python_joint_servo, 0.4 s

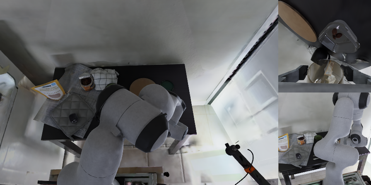R joints -33 31 -11 -136 79 104 29, 394 -164 97, 54 75 -38, -82 37 -45, 72. Camera 1 -162 1105, 46 0 -89, 0 -100 0
arm.servo_j([-0.585, 0.535, -0.194, -2.379, 1.382, 1.821, 0.514])
arm.gripper.move(0.072)

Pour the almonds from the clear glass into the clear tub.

arm.servo_j([-0.587, 0.586, -0.184, -2.341, 1.418, 1.812, 0.538])
arm.gripper.move(0.061)
